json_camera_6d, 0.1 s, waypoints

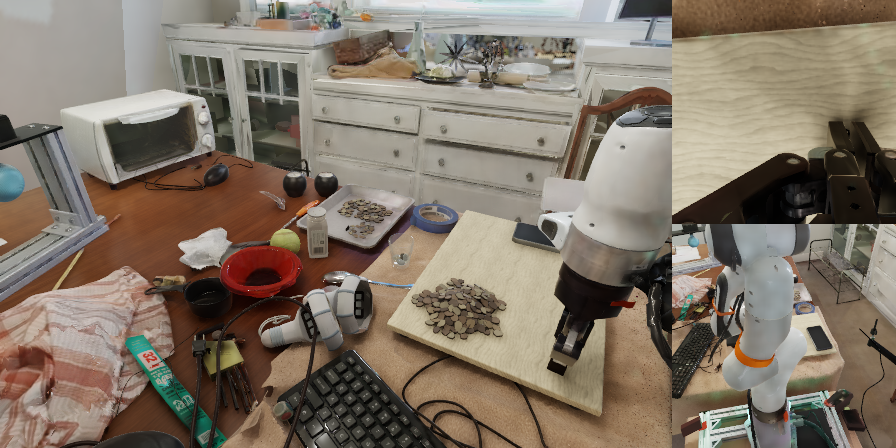R 310 192 550, 0 86 51, -61 41 -68, 8. Camera 501, 0 -86 -51
{"arm": {"position": [0.310, 0.192, 0.550], "rotation": [0.796, 0.311, -0.519, -0.605, 0.406, -0.684], "gripper": 0.008}}

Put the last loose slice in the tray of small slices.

{"arm": {"position": [0.312, 0.191, 0.553], "rotation": [0.796, 0.306, -0.522, -0.605, 0.414, -0.680], "gripper": 0.000}}
